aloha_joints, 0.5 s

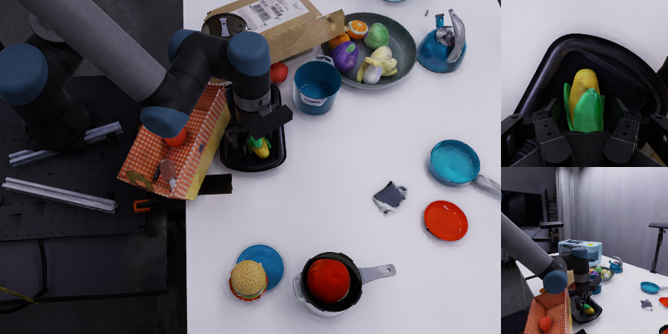R joints -206 -75 124 -143 -93 34, 487 -100 31, 4 -7 -100, -86 -50 0, 62. Camera 450 -618 926, 2 45 -89, 100 -6 -1
[-3.591, -1.314, 2.165, -2.491, -1.623, 0.593, 0.73]

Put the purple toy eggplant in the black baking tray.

[-3.539, -1.409, 2.062, -2.292, -1.628, 0.645, 1.00]
